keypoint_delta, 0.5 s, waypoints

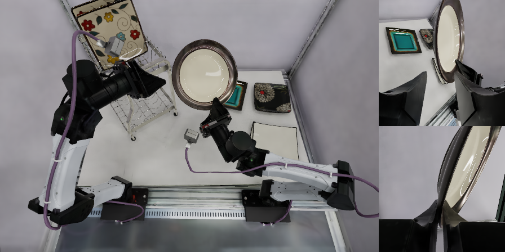R 79 574 412, -44 -13 89, 3 -99 -14, 5. L -99 459 412, 72 12 69, 63 -54 -56, 42. Camera 969, -1 87 49, 100 1 0

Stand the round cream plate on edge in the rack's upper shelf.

R488478492498490497498501498 L510489491501490499496494505
